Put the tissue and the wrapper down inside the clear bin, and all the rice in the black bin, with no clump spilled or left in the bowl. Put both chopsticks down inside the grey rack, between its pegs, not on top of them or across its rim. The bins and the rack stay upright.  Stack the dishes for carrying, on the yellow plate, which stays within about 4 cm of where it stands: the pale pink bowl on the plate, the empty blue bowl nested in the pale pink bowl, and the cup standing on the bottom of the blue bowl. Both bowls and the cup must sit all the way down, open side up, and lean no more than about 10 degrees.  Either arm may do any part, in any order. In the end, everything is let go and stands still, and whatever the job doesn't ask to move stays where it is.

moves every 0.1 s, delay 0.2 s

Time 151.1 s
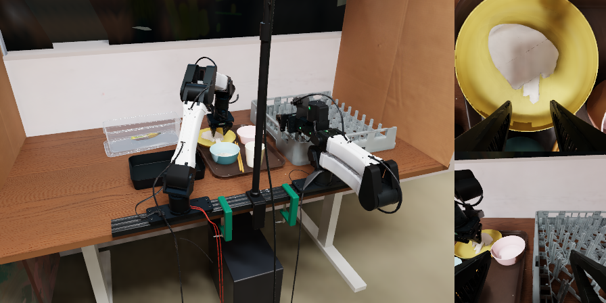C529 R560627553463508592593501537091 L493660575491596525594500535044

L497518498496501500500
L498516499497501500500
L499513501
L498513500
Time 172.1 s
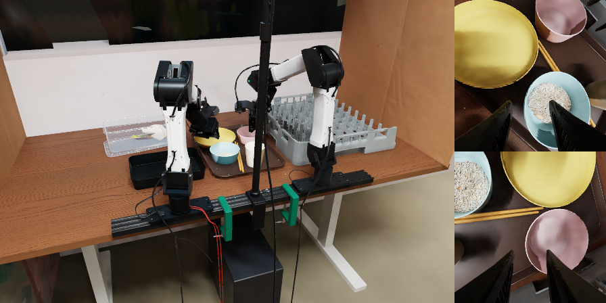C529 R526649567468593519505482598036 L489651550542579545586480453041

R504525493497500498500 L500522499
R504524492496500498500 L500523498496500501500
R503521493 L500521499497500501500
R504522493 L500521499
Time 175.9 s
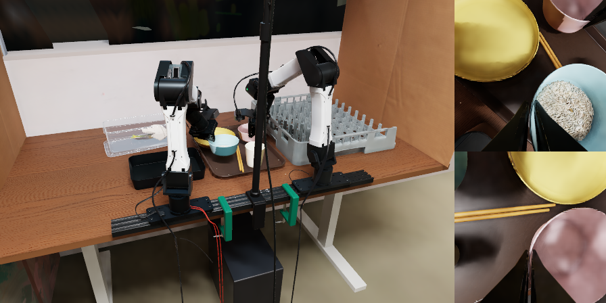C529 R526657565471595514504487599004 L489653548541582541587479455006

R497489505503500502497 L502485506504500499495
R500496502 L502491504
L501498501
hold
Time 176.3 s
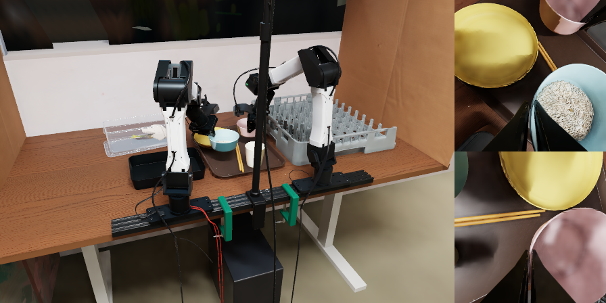C529 R524653567468593518504483598004 L489648550541579545587481454006

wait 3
R494501499 L491494496500500508495
R487501500 L480489492501500516495
R485501501 L467485492504500520495
R485502502 L457484494506501521495
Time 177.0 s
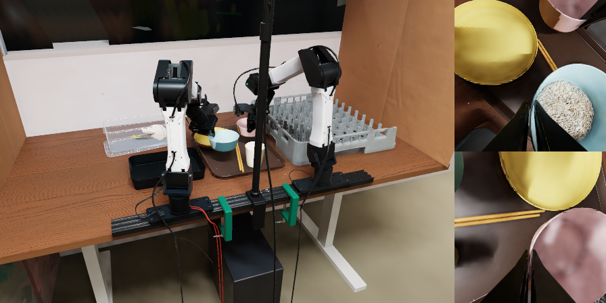C529 R524652567468593518504483598004 L488648548539582542587482454006

R488506502 L452489492505501522495
R492509502498502498497 L458494495504500518495
R492509502498502497497 L458495494503501519495
R491509503499502497497 L455497489502501519495
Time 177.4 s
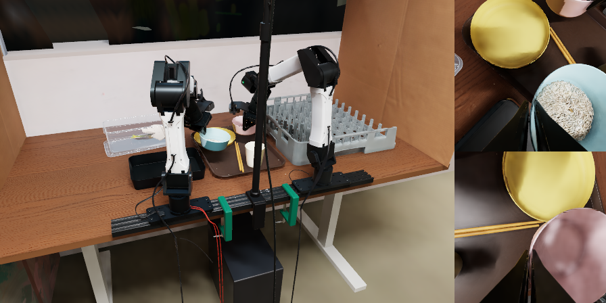C529 R519650567466592518503482598004 L479642544526586544588497453006

R489510502499502497497 L449496487502500521495
R493510502499502497497 L459497490501500518495
R493510503499502497497 L460503486499501519495
R491509504499502497497 L456507483498501520495
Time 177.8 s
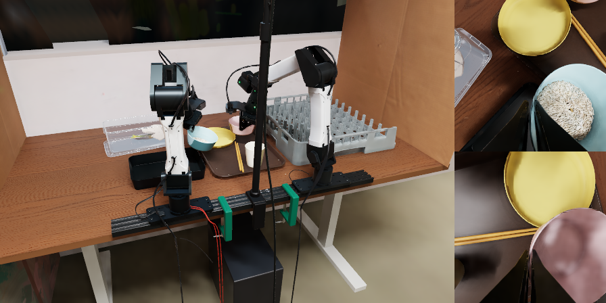C529 R515650566465592518504482598004 L467639542513587548588512454006

R489509503500502497497 L449507480498500522495
R489510503499502496497 L448511476497500523495
R489510503499502496497 L448514475496500523495
R490510504500502496497 L449514475496500523495
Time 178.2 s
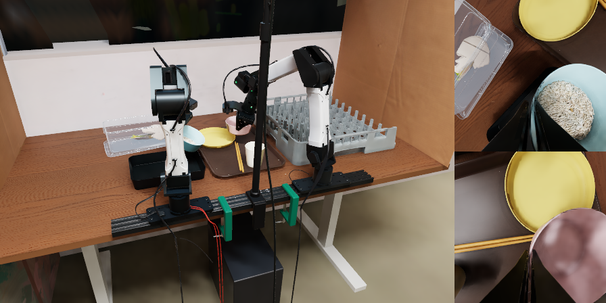C529 R512650566464592517504483598004 L455636539499586551585528455006

R489511502499502496497 L453512477496500526495
R486511503499502496497 L458511477496500529495
R484511503499502496497 L461511477495499531495
R484511503499502496497 L461511476494497532495
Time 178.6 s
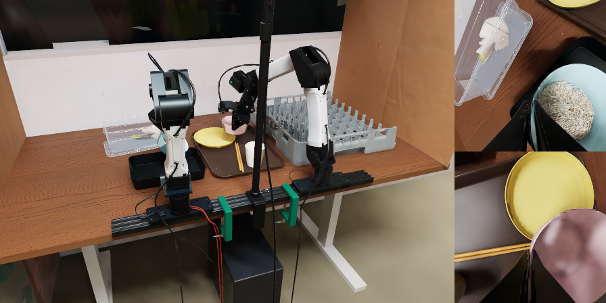C529 R507650567464592518503483598004 L443636534481583553578546456006

R485511502499502496497 L464511477494496532495
R485511503500502496497 L468511477493496532495
R485512503500503496497 L477511479493496532495
R485512503500503496497 L485510481492496533495
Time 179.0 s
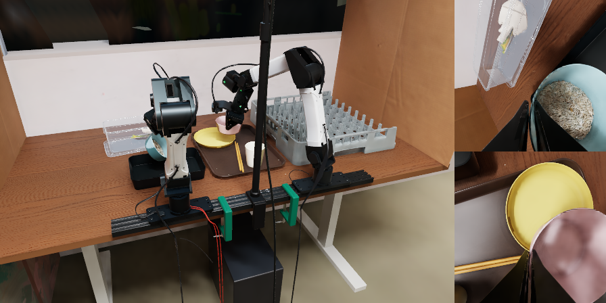C529 R501650567464592517503483598004 L434636531459572556562567459006

R485512503499503496497 L489510481493494533495
R484512503499502496497 L488509480493492533495
R484512503500502496497 L490507479493491532495
R484513503500502496497 L494506479493491530495
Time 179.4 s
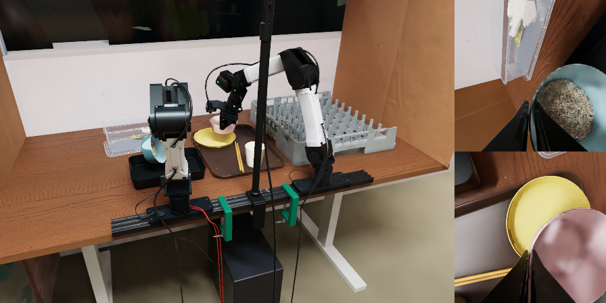C529 R495649567464592517503483598004 L433637530441556558540583460006

R485515503500502495497 L497506480492491528495
R485518503500503495497 L499507480491491527495
R488523503500503495497 L500505480492491527495
R491526502499503496497 L501504479492490527495
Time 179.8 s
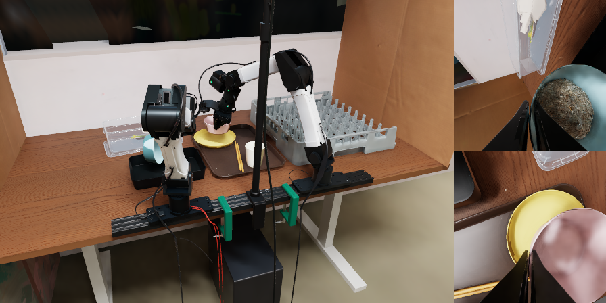C529 R489650567464592517503483598004 L436636530429538559519591464006

R496528503500502496497 L500504479491490526495
R498526504500502496497 L498505478491490524495
R501526502500502496497 L496505478490490522495
R503525501500502495497 L493508479489491518495
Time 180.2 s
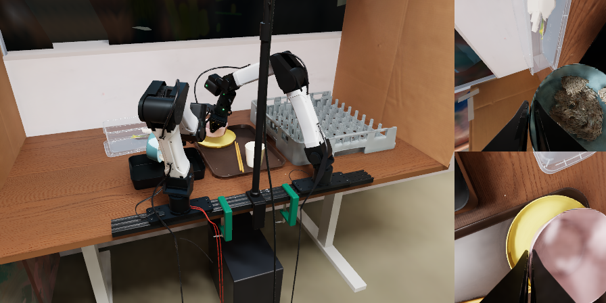C529 R485653568464592517504483598004 L441634530422521559501595467006

R505526499499502495497 L494509480488491516495
R506529498499501494497 L496510481489492516495
R507533497498501494497 L498510483490493516495
R508535496498501493497 L498512482487492517495
